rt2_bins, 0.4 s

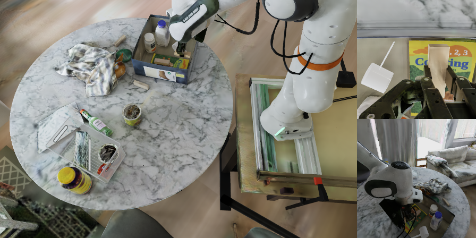R 428 -299 103, -1 -1 -100, 18 98 -1, 25. Camera 395 498 992, 3 -45 -89, -100 -7 0

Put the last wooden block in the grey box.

0 128 128 107 128 128 128 255
